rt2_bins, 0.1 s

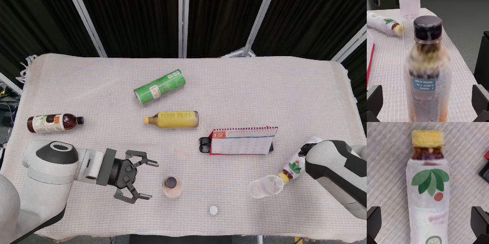R 422 -397 113, 16 10 -98, 70 69 18, 85. L 326 102 161, -9 -92 -38, -100 10 0, 85. Camera 243 13 867, 36 2 -93, 8 -100 1

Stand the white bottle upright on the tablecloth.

0 131 127 119 128 128 128 1 128 128 128 128 128 128 1
